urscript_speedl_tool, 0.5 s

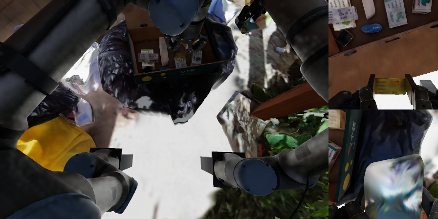R 367 562 573, -9 100 0, 90 8 43, 72. L 53 472 349, -8 100 0, 99 8 -9, 43. Camera 1202, -2 96 27, 100 2 0

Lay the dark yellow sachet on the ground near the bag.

speedl(in_tool([0.000, 0.000, 0.000, 0.00, 0.00, 0.00]), a=5) # right
rq_move(161) # right
speedl(in_tool([-0.110, 0.051, 0.069, -0.02, 0.01, 0.11]), a=5) # left
rq_move(246) # left
